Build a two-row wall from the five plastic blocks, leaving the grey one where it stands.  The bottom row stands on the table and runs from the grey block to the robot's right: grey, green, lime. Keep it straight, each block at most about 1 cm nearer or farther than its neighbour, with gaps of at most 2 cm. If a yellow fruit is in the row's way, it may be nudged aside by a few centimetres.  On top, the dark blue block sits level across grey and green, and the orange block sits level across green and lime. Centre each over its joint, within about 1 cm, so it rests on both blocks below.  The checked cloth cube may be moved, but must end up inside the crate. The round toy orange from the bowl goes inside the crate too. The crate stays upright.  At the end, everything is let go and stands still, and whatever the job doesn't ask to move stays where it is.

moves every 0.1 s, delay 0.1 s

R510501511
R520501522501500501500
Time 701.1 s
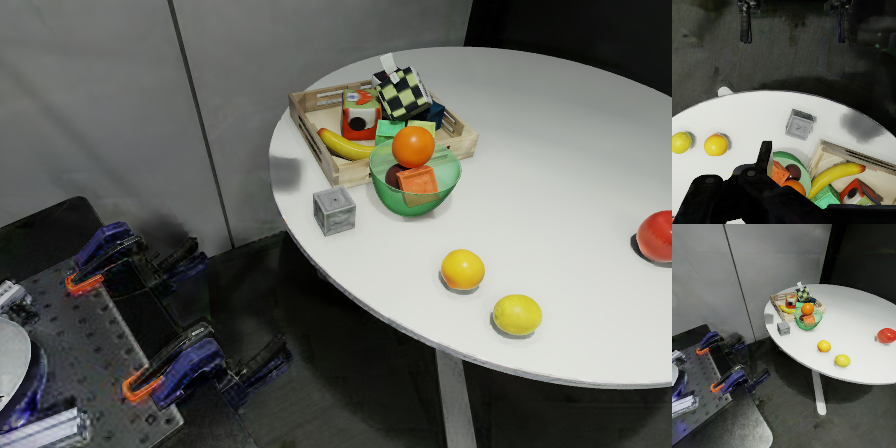C545 R473525356500600499435501576088e385441277

R521501524
R526505531503501503500
R529509536505501504500
R532512541507501506500
R527510534506500505500
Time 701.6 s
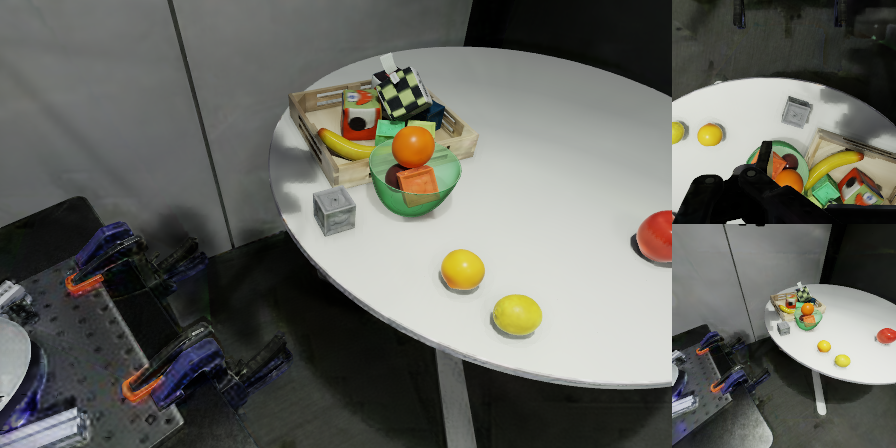C545 R478527362499600501436499577088e390438283

R529513533506500506500
R530516534507500506500
R532519537509500506500
R527515530507499505500
R528516530507499505500
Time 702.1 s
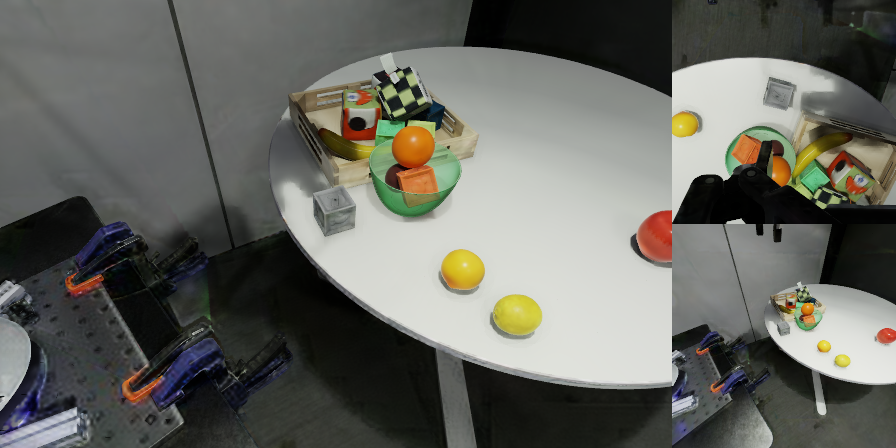C545 R488534374492599509438489578088e404436293

R530517533508499505500
R534518536509499506500
R529515529507499505500
R531517530507499505500
R532518532508499505500
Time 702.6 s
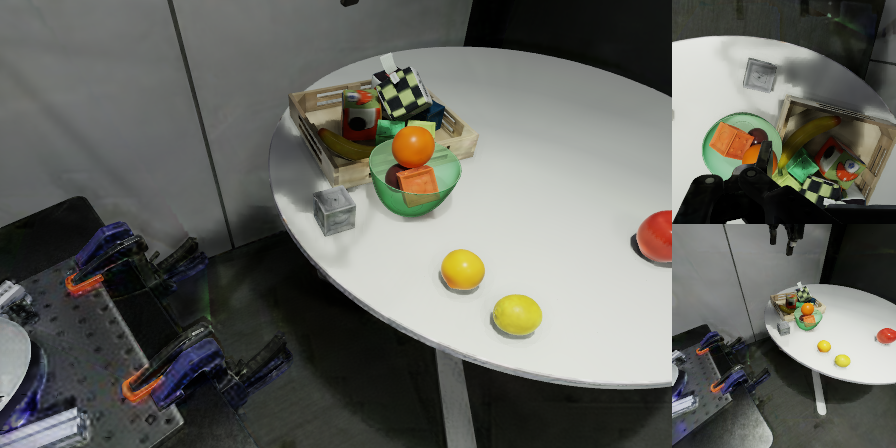C545 R497541383486598516440479577088e416437303

R535520536509500505500
R530515529507499503500
R532517529507499503500
R534518531508500504500
R537520533509500505500
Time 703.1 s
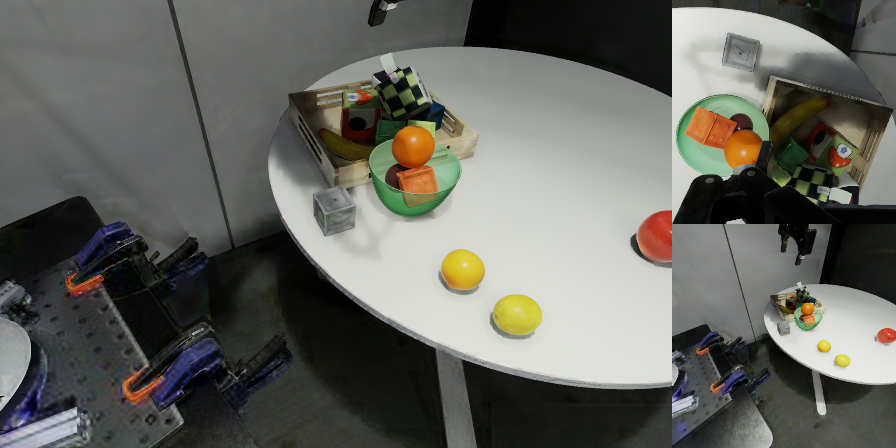C545 R505549392480595524443469576088e427441312

R533516526507500503500
R534518527507499504500
R535518530508499504500
R537519533509500505500
R530515527507499505500
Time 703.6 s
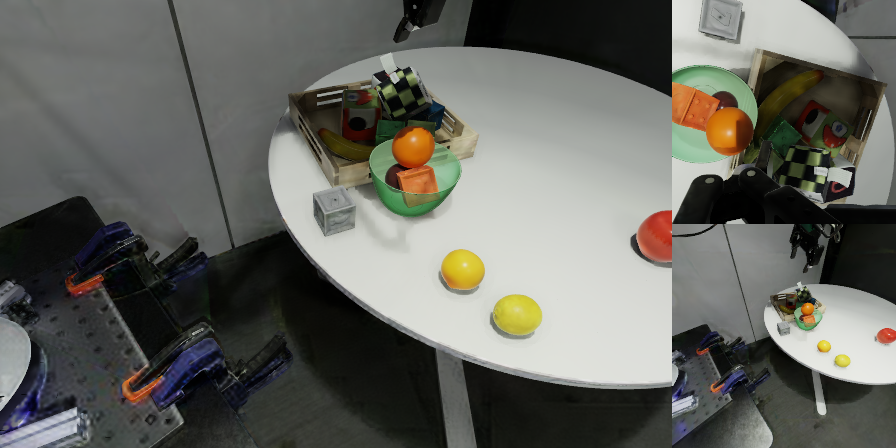C545 R515556401476592532446461574088e438447321

R529517528508499506500
R529517531508499506500
R532518535510499507500
R525513527508498505500
R527514528508498506500
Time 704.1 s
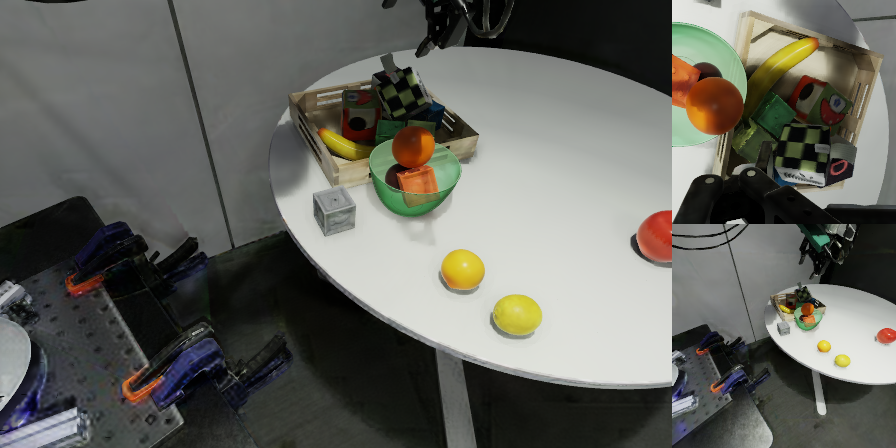C545 R524563409473588538449453572088e448455327

R528515530509498506500
R527513530509499506500
R530516532509499506500
R532518534510499507500
R526513528508498505500
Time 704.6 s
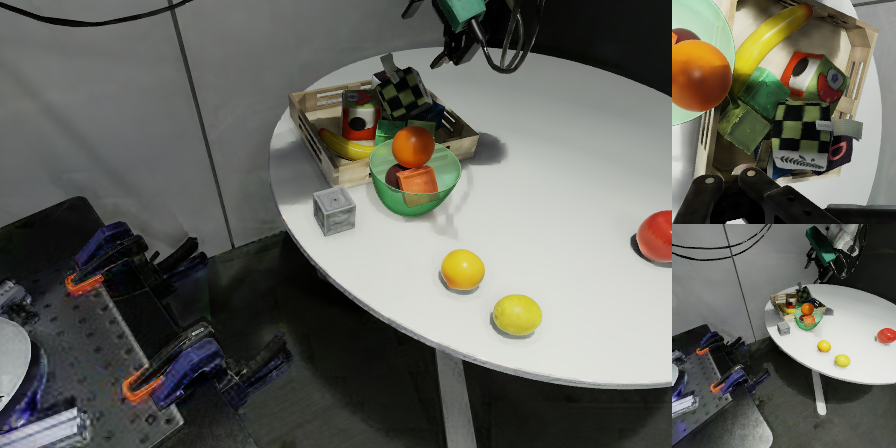C545 R532570418468584544453445569088e458467332

R525512527508499505500
R524511527507499504500
R519506523506499504500
R517507521505499503500
R515507519505500503500
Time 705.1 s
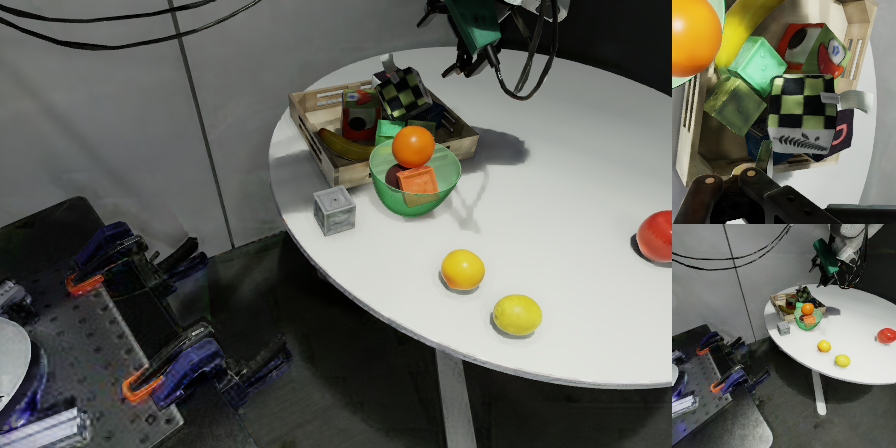C545 R540577426464579550455439565088e467481335

R513505516504500503500
R509505512503500503500
R506505508502501503500
R503505506502501503500
R502504504502501503500
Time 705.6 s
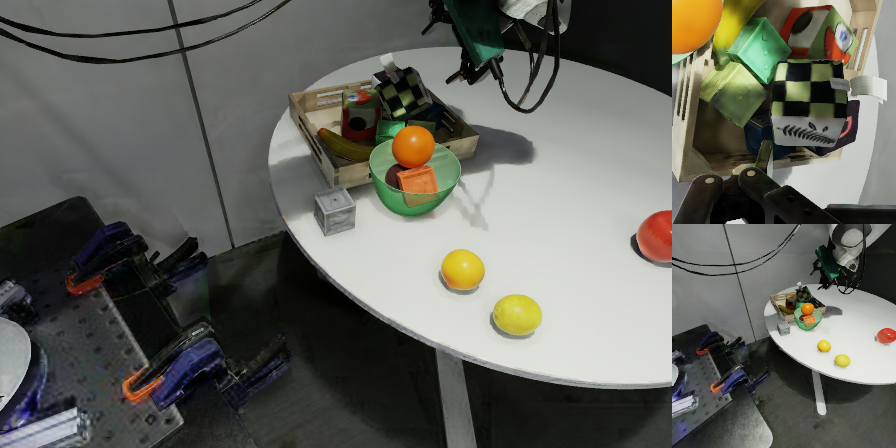C545 R543581430464578551454438564088e470489337

R501503504502501503500
R502503504502501502500
R502503504503501502500
R503501504503501502500
R503499504503501501500
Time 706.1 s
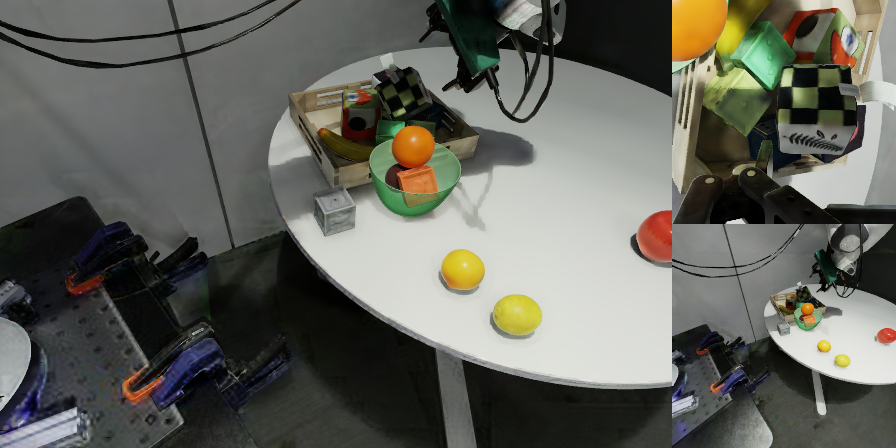C545 R542585430463578550456437564088e470490337

R504497505
R504495505
R504495505
R505495505
R505496504
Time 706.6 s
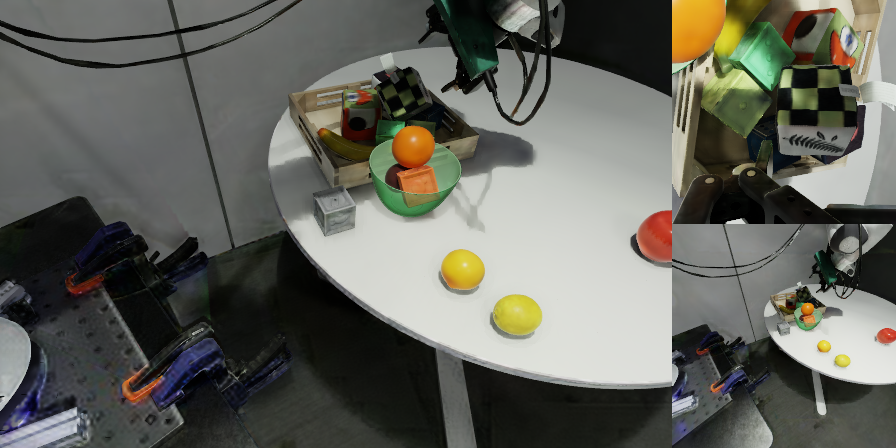C545 R542585430462577551456436564088e470491337

R503498502
hold
hold
hold
hold
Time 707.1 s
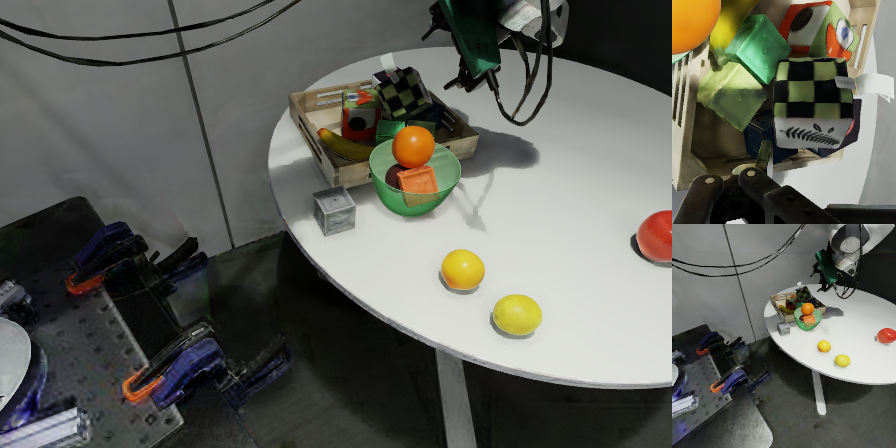C545 R543584431463576553457435563088e471492337

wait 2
R498506500
R497513501
R494519507500501500500
R492522513
R490525519
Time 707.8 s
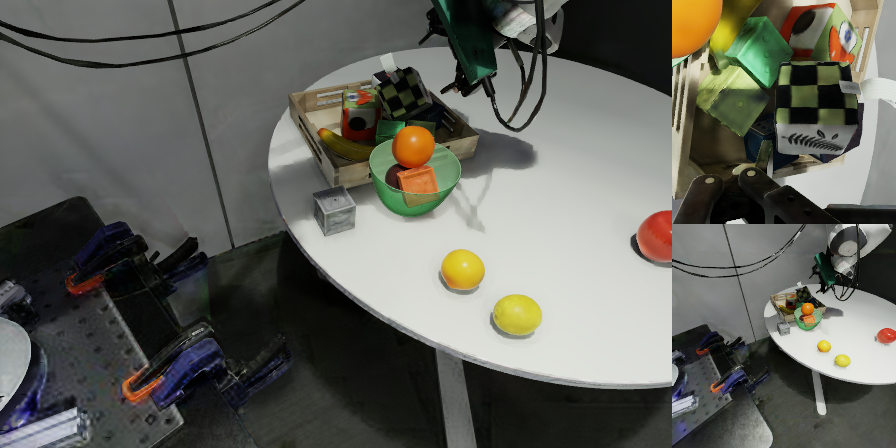C545 R542587431462576553457435562088e471493337

R489525523
R492519519
R494518516
R496517513
R497515511
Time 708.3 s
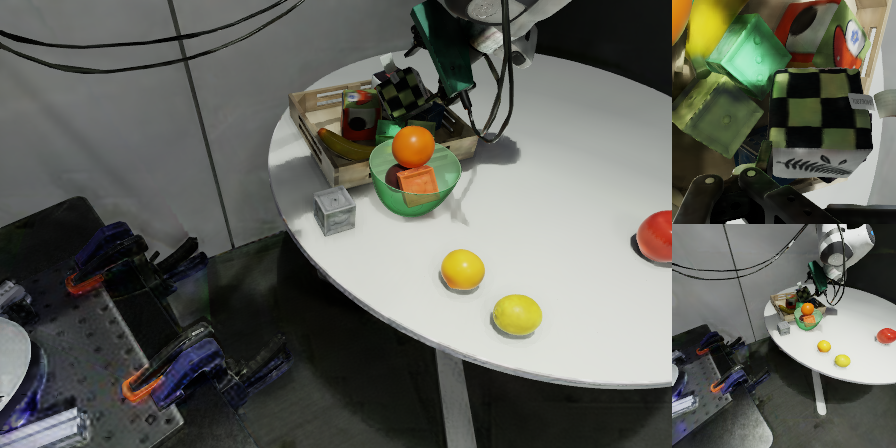C545 R537594437461575553457434562088e471497340

R498515510
R498513509
R498512509
R499510508
R499509506
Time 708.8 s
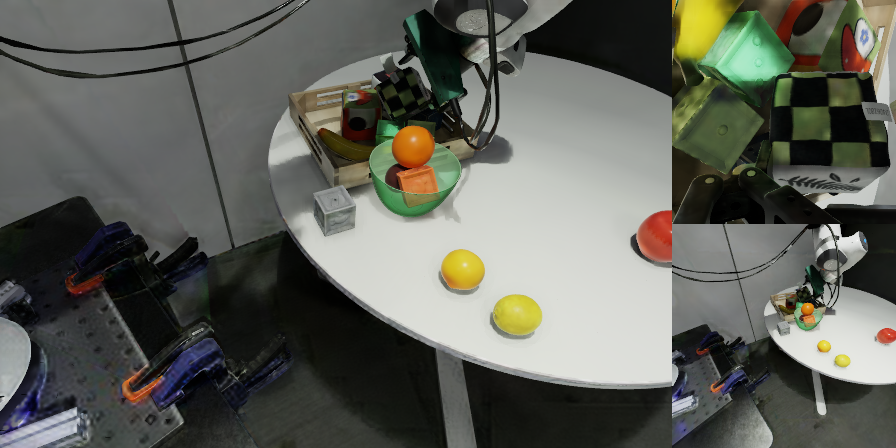C545 R535599440461575553457434562088e471500341

R499510504
R498510503
R499508503
R499505503
R500503502
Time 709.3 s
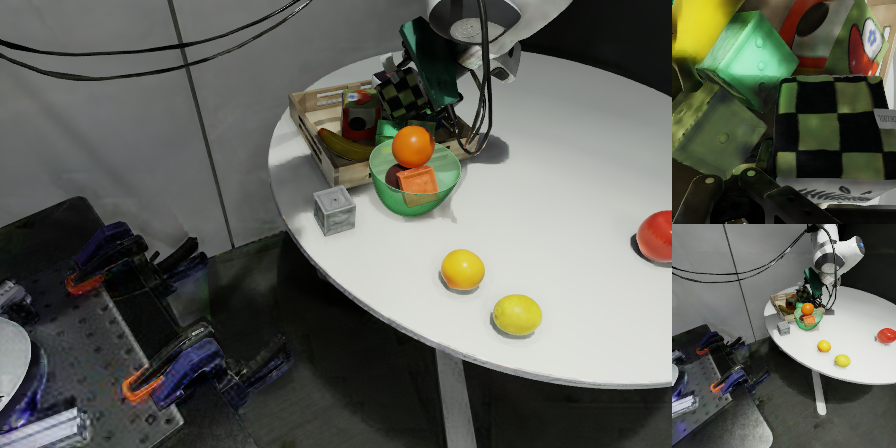C545 R534602441461575553458434562088e471502342

R500502502
R501502502
R500502502
R500502502
R499502500
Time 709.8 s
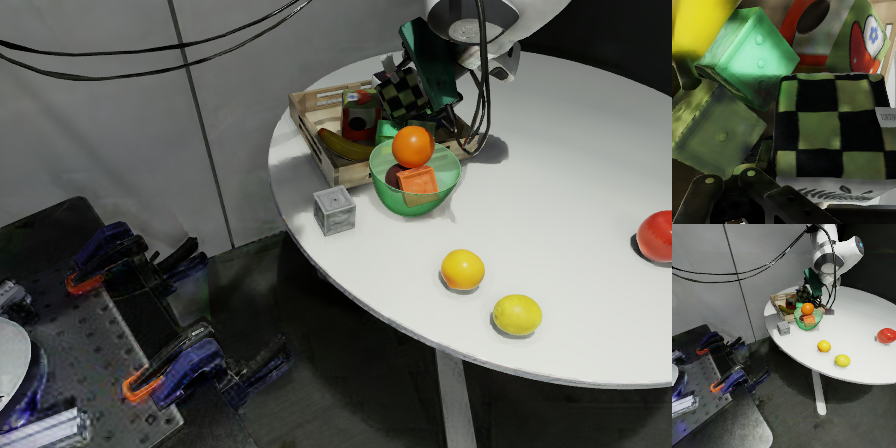C545 R535602441462576554457434562088e470502342

R499502499
R500502498
R500501497
R500501497
R500500498
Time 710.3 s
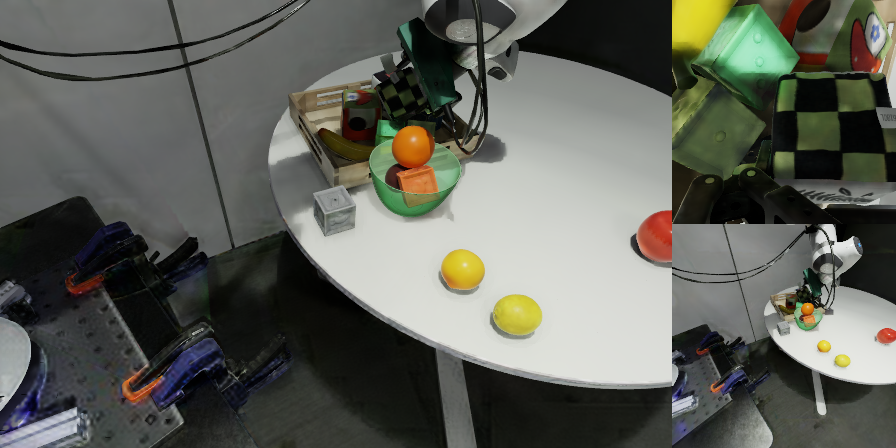C545 R535603442463576554457435562088e470502343

hold
hold
hold
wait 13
R499500499499500501460
R499499499499500501460
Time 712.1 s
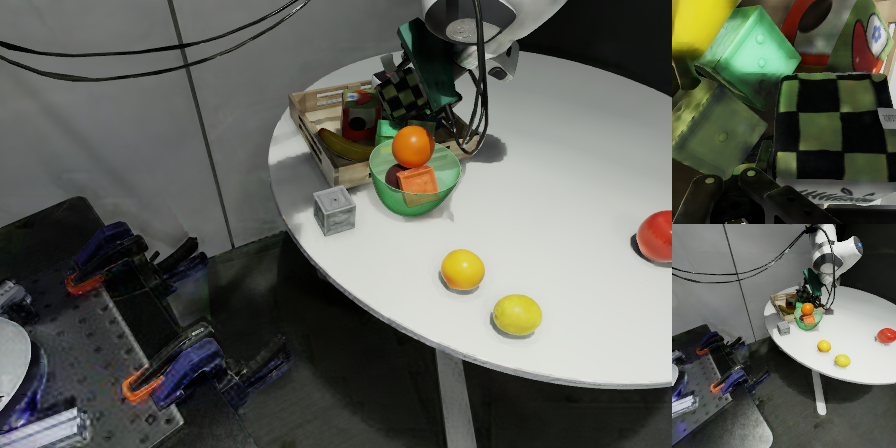C545 R535603441463576553457435563087e470502343

R499499499499500501460
R499499500499500501460
R498500500499500501460
R498499500500500501460
R497486496500499501460
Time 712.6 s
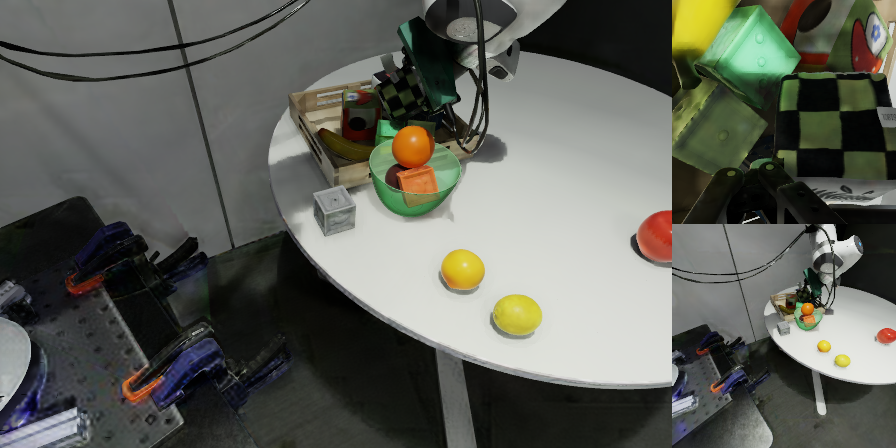C545 R535603441463576553457435563071e470501342

R495472492
R504463483501497495490
R513458474502494490490
R523467469504491483490
R529479467505488479490
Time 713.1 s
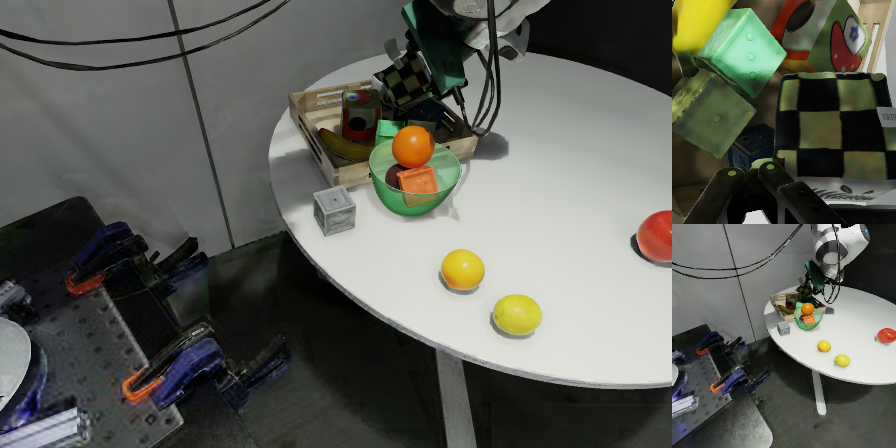C545 R536595439465577553455436562070e469495341

R532494464506487477490
R533504463505487477490
R528508469504489480490
R529508469504489480490
R530507469505488479490
